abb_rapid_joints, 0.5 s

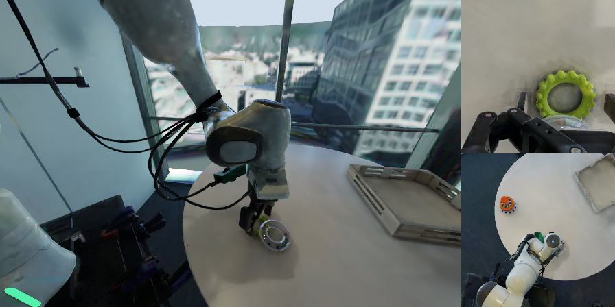R joints -14 25 -9 -130 9 153 54, 488 -220 10, 0 0 -100, 99 13 0, 87. Camera 212 -430 424, 56 68 -47, 77 -64 -1
MoveAbsJ [-13.9,24.8,-9.2,-130.0,8.9,153.3,54.0], vmax, fine, tool0;
g_MoveTo 87.2;

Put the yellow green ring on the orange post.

MoveAbsJ [-13.9,24.8,-9.1,-129.9,8.9,153.4,54.1], vmax, fine, tool0;
g_MoveTo 47.6;
